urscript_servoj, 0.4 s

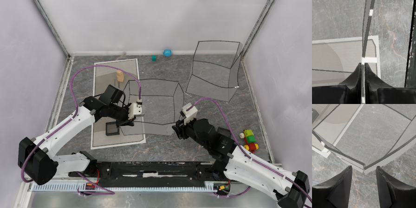R joints 53 39 26 -12 11 10, 183 -102 157, 69 60 -40, 63 -78 -8, 39. L joints -33 69 56 -49 32 44, 185 102 148, 4 -66 -75, -100 -8 2, 3. Camera -167 -24 966, 49 2 -87, 3 -100 -1
servoj([0.9277, 0.6793, 0.4591, -0.2023, 0.2007, 0.1777]) # right
rq_move(139) # right
servoj([-0.5805, 1.2085, 0.9753, -0.8502, 0.5515, 0.7665]) # left
rq_move(247) # left

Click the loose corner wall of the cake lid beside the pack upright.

servoj([0.9418, 0.5991, 0.4815, -0.3300, 0.2083, 0.1879]) # right
rq_move(143) # right
servoj([-0.5805, 1.1985, 0.9721, -0.8579, 0.5410, 0.7742]) # left
rq_move(255) # left
